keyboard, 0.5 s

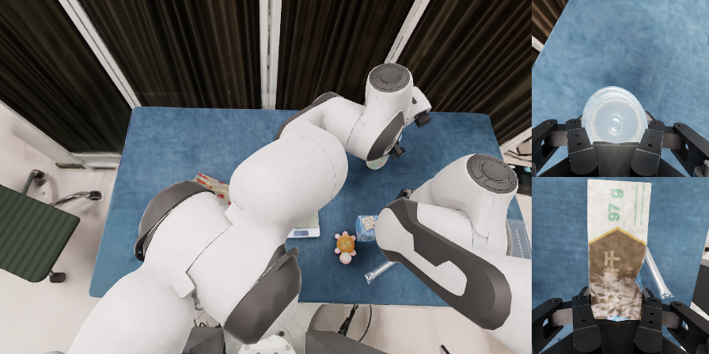R 323 723 171, 0 100 0, 3 0 -100, 45. L 334 741 409, 34 94 10, 36 -3 -93, 42. Camera 850, 0 92 39, 100 0 0

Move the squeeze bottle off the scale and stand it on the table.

L> f1 z43
